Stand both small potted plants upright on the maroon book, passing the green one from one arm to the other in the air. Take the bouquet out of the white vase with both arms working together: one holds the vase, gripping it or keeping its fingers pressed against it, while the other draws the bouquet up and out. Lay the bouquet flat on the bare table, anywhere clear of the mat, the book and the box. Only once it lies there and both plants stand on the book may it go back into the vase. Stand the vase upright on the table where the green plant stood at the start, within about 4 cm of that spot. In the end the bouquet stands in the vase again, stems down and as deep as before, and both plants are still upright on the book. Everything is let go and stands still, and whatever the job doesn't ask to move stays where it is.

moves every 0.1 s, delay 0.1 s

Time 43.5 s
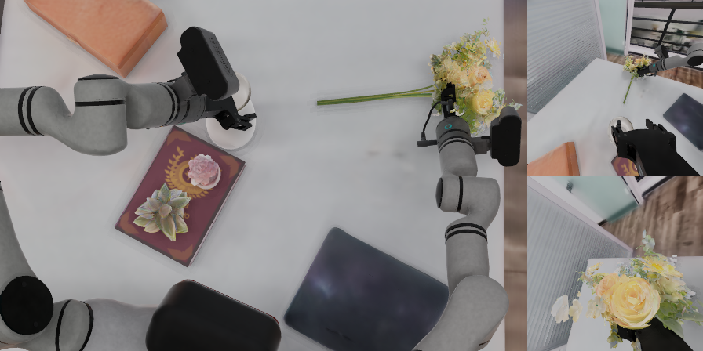C580 R583822351513569571518569430053e565741245 L487767331546584529544506410065e398713310

R498501499
R498501499
hold
hold
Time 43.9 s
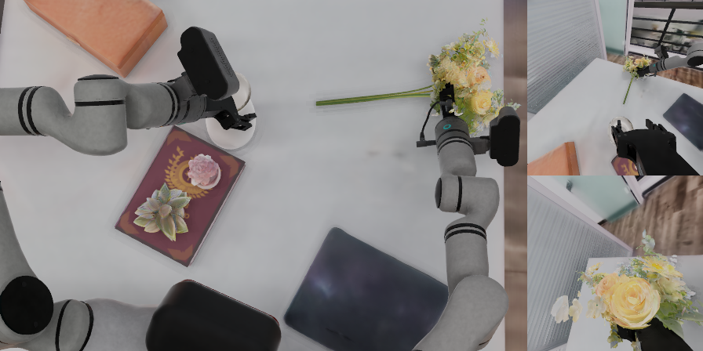C580 R583823350513569571518569430053e565741245 L487767331546584529544506410065e398713310

hold
R500500500500500500514 L500500500500500500474
R500500500500500500512 L499500500500500500474
R499494493500500500510 L498507499500500500483
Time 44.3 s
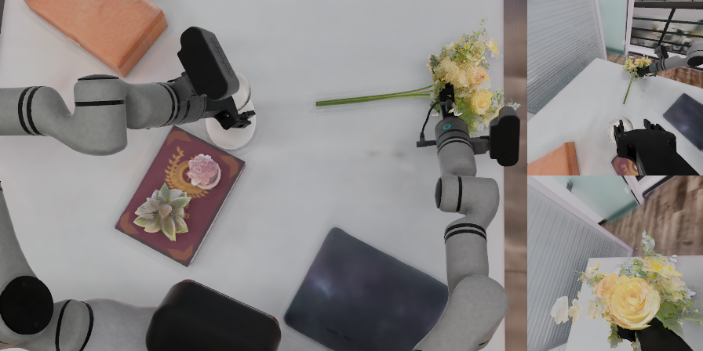C580 R583823350513569571518569430057e565740245 L487767331546584528544506410049e398713310

R497488487 L497513499
R501481483500498497500 L497519498
R502479480500499497500 L498520498
R503481480 L499519497
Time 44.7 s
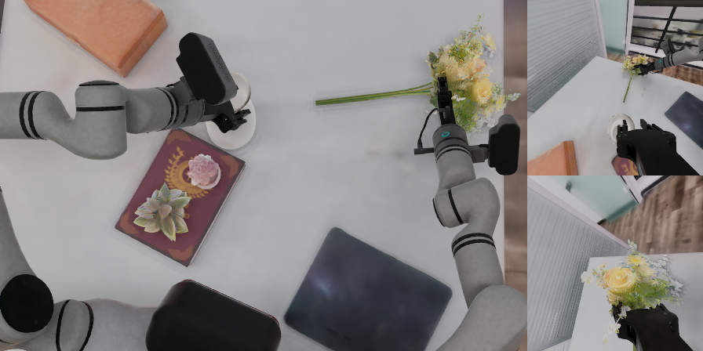C580 R580817345512569572516570430063e571735240 L486773331546584529544506411039e397716310

R504485483 L500515498
R503488486 L500511499
R502494491 L500506499
R502495493 L501505499
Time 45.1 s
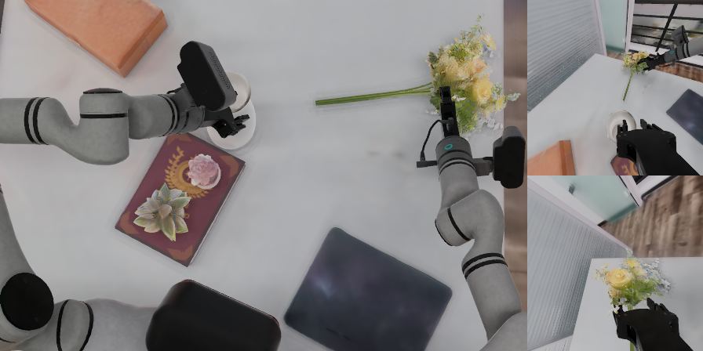C580 R580812339513569572518569430063e577731233 L485778330546584529544506411039e396720310

R501495493 L501506500
R501494494 L500506499
R501495494 L500504499
R501495495 L501504499
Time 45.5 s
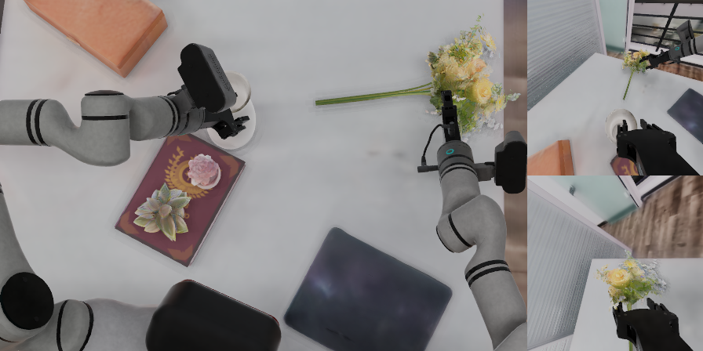C580 R580809337513569572518569430063e579730231 L485781330546584529544506411039e395721309

R501496495 L501504499
R501496495 L501504499
R501497495 L500503499
R502498497 L500502499
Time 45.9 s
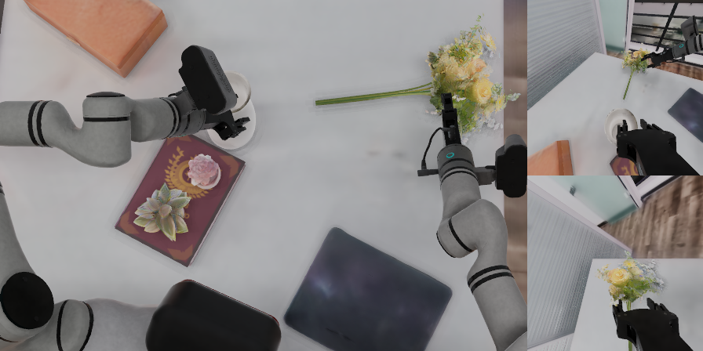C580 R579808335513569572518569430063e580729229 L485782330546584529544506411039e395722309

hold
hold
hold
L501500500500501500462
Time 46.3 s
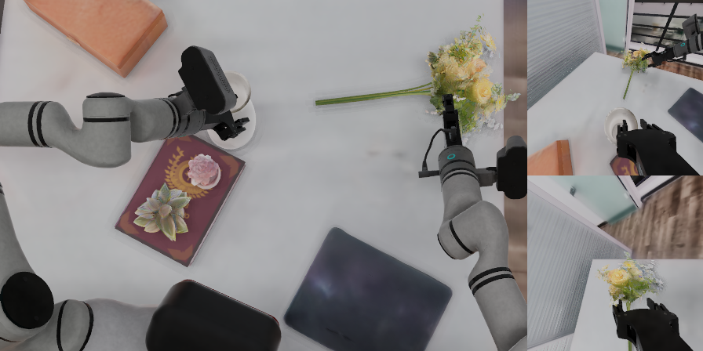C580 R580807334513569572518569430063e580729229 L485782330546584529544506411039e395722309

L501500500500500500462
L500500500500500500476
L500500500500500500492
L500500500500501500493
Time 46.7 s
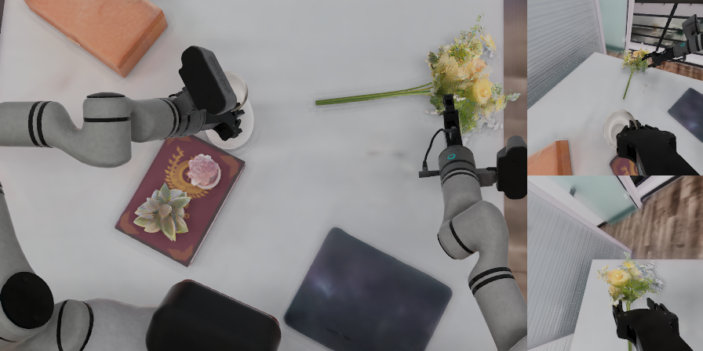C580 R580807334513569571518569430063e580729229 L485783330546584528544506411008e395722309

L500500500500500500493
hold
L500494500
L500488500
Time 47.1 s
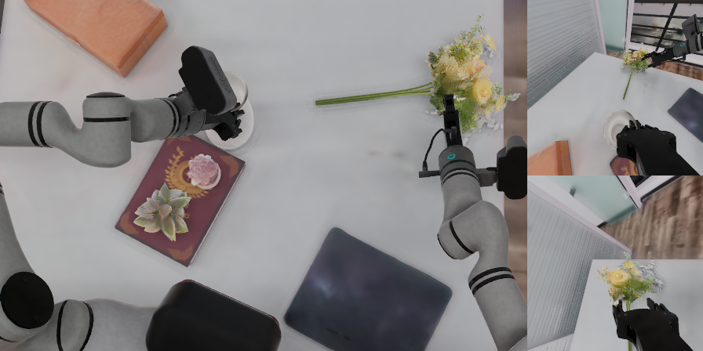C580 R580807334513569571518569430063e580729229 L485783330546584528544506410008e395722309

L501478502
L502472503
L502481504
L502492504
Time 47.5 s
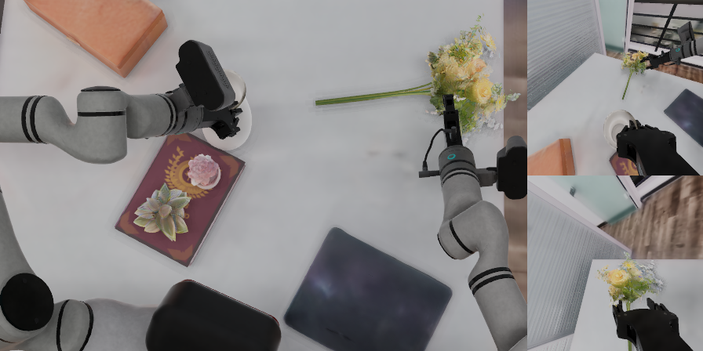C580 R580807334513569571518569430063e580729229 L485776329546585528544505410008e396718310

L501497502
L502497502
L502497502
L502497502
L502498502
L501498502
L501498501
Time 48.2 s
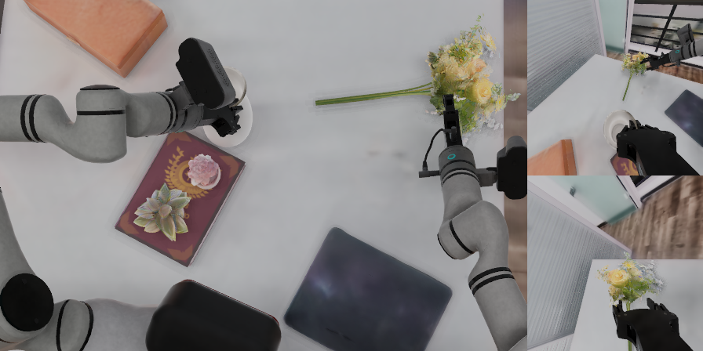C580 R580807334513569571518569430063e580729229 L485775330546584528544506411008e396717310

hold
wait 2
R500504505 L512499495
R501508509500499501500 L523499491
R500512514 L531499485
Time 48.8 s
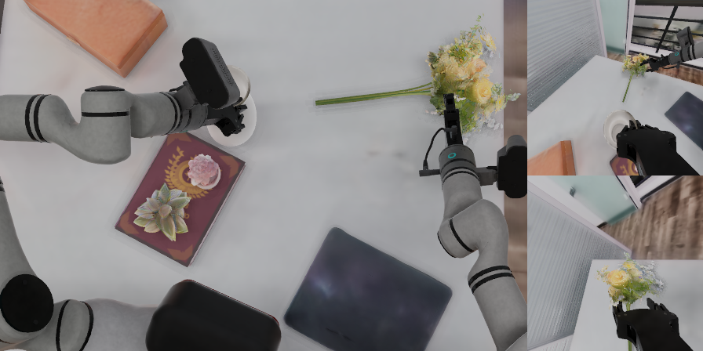C580 R580808335513569571518569430063e579729230 L488774329546584529545506411008e399717311

R500512516500499502500 L531500485
R498513517 L533500483
R499512518500498502500 L532500483
R498513518 L532500482
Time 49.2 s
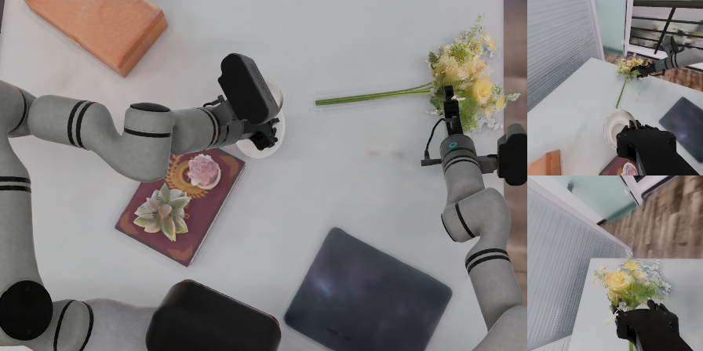C580 R581814341511570571519569430063e575731236 L501774323547584528545505411008e413717313

R499510520 L531500482
R497511517 L530501480
R497513514500501503500 L530501479e536505494
R498514512 L529501479e536505492
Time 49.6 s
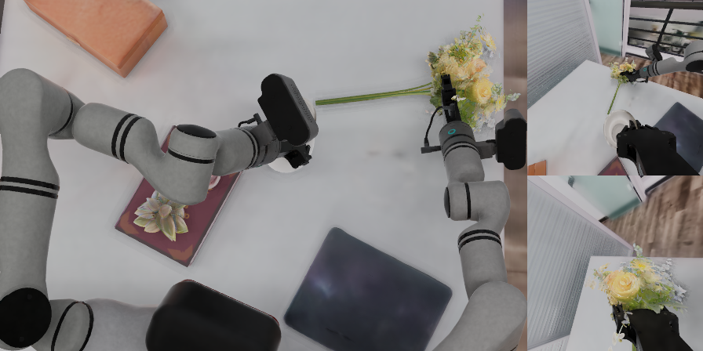C580 R582819349509569572521569431063e568737244 L515773315546584529545506411008e430716312

R498516510500502503500 L529501478
R497515509 L529502477
R497512509 L528502477
R496509508 L527502477
